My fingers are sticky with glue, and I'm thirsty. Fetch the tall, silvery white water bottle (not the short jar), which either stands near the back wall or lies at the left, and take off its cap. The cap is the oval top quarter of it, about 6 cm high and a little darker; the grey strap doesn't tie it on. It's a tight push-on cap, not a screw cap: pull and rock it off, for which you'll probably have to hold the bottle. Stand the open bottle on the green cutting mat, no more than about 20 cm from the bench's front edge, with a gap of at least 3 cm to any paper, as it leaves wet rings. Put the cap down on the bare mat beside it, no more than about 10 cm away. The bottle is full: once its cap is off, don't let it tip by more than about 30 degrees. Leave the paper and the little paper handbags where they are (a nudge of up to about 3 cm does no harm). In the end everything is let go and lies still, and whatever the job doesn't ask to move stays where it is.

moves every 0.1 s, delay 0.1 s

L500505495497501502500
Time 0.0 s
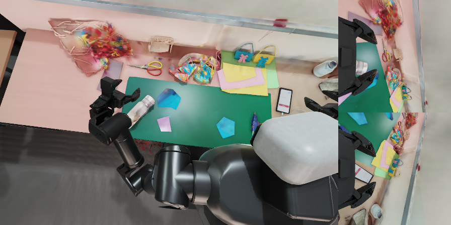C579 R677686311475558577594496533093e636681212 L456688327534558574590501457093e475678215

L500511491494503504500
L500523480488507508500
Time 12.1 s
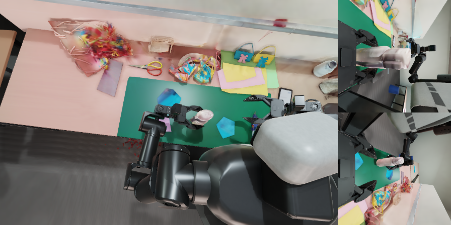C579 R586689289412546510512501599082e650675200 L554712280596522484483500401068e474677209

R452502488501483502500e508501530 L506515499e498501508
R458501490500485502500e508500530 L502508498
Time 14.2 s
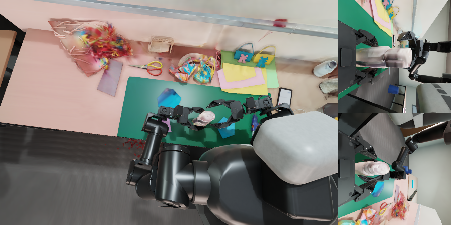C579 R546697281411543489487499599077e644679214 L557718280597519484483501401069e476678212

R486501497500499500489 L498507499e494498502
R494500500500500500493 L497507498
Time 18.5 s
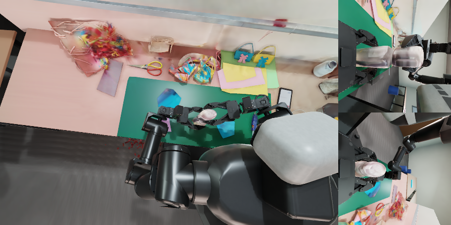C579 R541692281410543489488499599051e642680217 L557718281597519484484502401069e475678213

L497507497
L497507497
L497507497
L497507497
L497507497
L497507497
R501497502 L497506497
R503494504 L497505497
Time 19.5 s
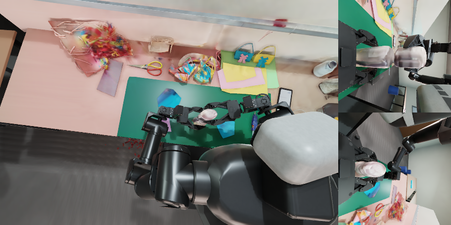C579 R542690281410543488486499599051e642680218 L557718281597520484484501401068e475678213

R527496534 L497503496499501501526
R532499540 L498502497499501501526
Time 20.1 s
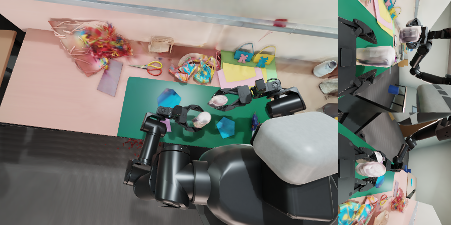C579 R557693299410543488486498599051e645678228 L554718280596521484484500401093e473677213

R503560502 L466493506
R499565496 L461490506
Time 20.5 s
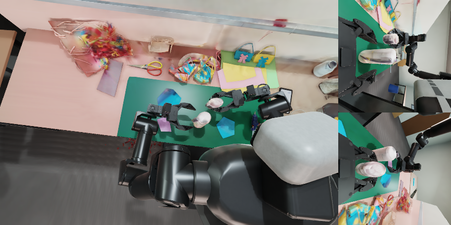C579 R558716301410543489487497599051e642679228 L541715283597520484484500401093e467674214

R496549494 L463483504
R496540495 L469483503
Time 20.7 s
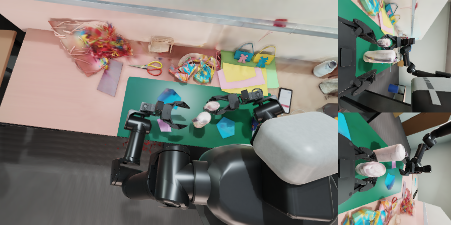C579 R557728300410543489487498599051e640680228 L532711284597520484484500401093e461670215

R497527497 L479487502
R498518498 L487491502e482486505
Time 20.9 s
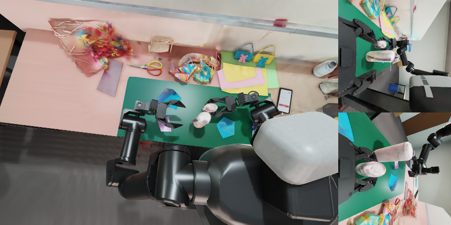C579 R557735299410543489487498599051e638680230 L527708285597521484484500401093e458668215

R499510500e504498506 L495495500e483487506
R500506500e506497505 L497500496
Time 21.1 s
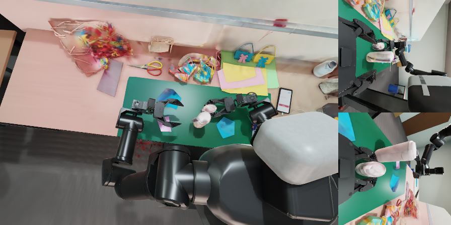C579 R556737299410542489487499599051e638680231 L524706286597521485485500401093e455666216

R502504499 L500500496
R500502499 L500499498
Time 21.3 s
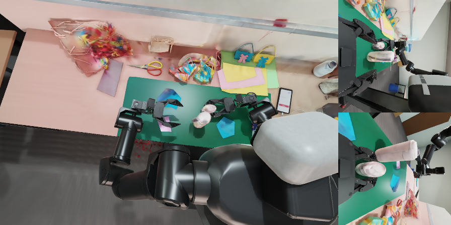C579 R556738299410543489487499599051e639679231 L524707285596521484484500401093e454665216

L500498499
L501498499
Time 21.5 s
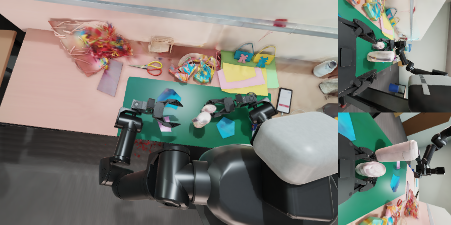C579 R556738299410543489487499599051e639679232 L524707285596521484484500401093e454665216

hold
hold
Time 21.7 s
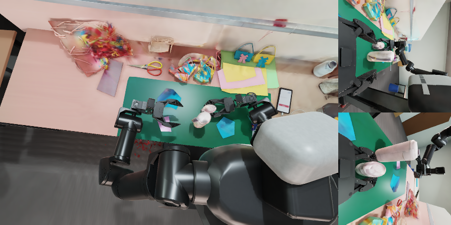C579 R556738299410543489487499599051e639679232 L524707285596521484484500401093e454665216

R500501500500500499524
R500501500500500499524
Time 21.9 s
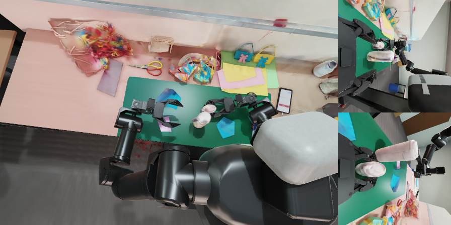C579 R556738299410543489487499599051e639679232 L524706285596521484484500401093e454665216

R500499500500500500521
R500499500500500500509
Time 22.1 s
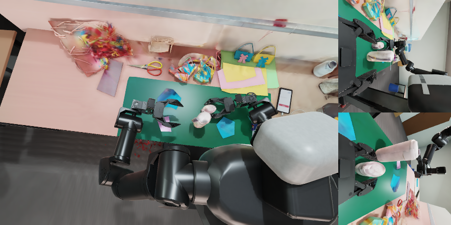C579 R556739299411543489487499599068e639679232 L524706285596521484484500401093e454665216

R504496500
R507494501
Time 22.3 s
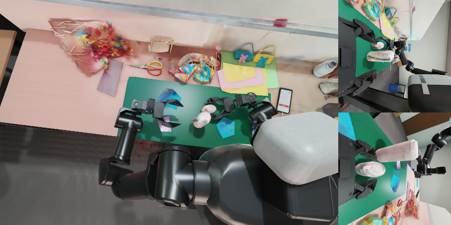C579 R556738298411543489487499599073e639679231 L524706285596521484484500401093e454665216

R514488503e515495499
R519483504e518494498
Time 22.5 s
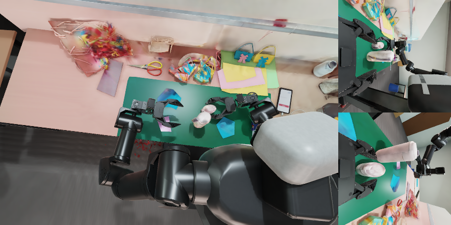C579 R558737298410543489487499599074e641679231 L524706285596521484484500401093e454665216

R525475504
R527468505
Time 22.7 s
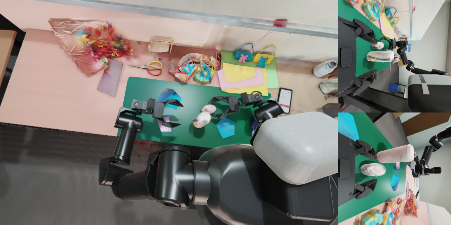C579 R563733299411543488487500599074e645678230 L524706285596521484484500401093e454665216

R531462506501500500519
R532458506501500500519
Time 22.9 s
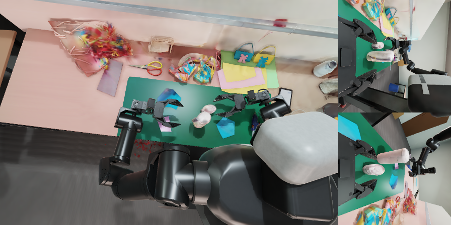C579 R568726300411543488487500599075e649676229 L524706285596521484484500401093e454665216

R528461506501500500514
R524466505501501500506
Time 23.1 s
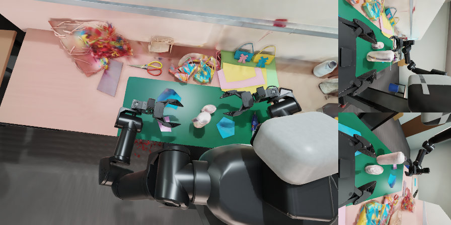C579 R575718301411543488487500599089e654674228 L524706285596521484484500401093e454665216

R516476503
R511485502
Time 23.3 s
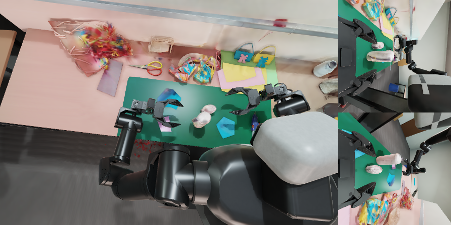C579 R579711301410543489487499599092e657672227 L524706285596521484484500401093e454665216

R505493500
R502497501
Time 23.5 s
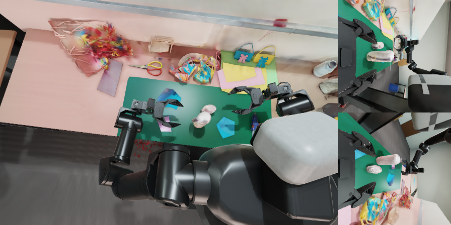C579 R581709302410543489487499599092e659671227 L524706285596521484484500401093e454665216

R501499500
hold
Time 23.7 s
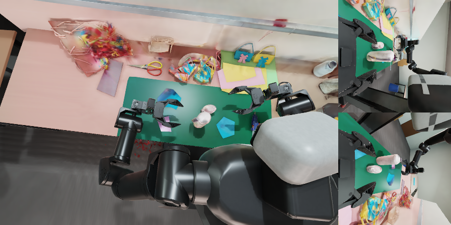C579 R581709302410543489487499599092e659671227 L524706285596521484484500401093e454665216

hold
hold
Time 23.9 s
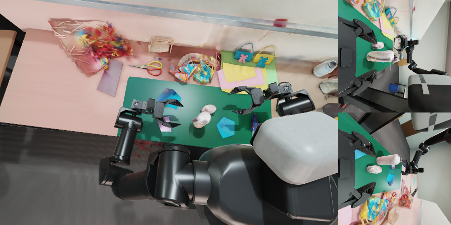C579 R581709302410543489487499599092e659671227 L524706285596521484484500401093e454665216

hold
hold
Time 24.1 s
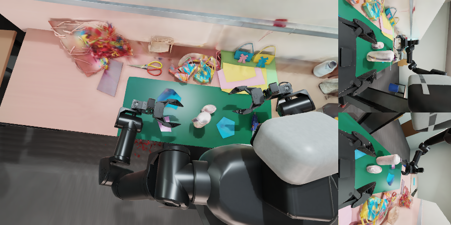C579 R581709302410543489487499599092e659671227 L524706285596521484484500401093e454665216

hold
hold
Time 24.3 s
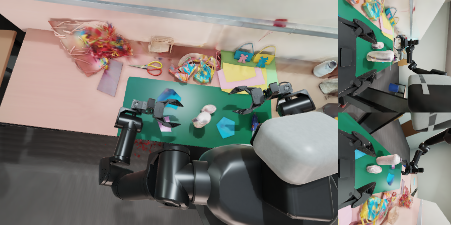C579 R581709302410543489487499599092e659671227 L524706285596521484484500401093e454665216

hold
hold
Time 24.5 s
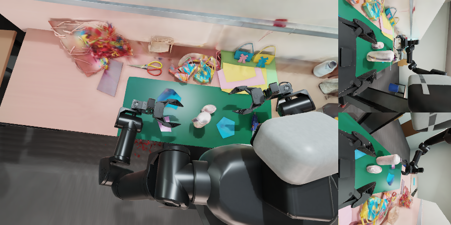C579 R581709302410543489487499599092e659671227 L524706285596521484484500401093e454665216

hold
hold
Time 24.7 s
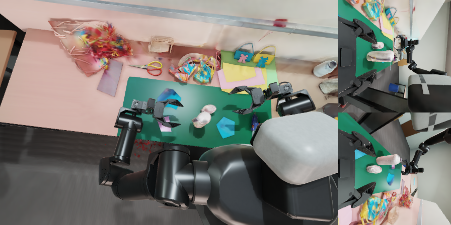C579 R581709302410543489487499599092e659671227 L524706285596521484484500401093e454665216

done
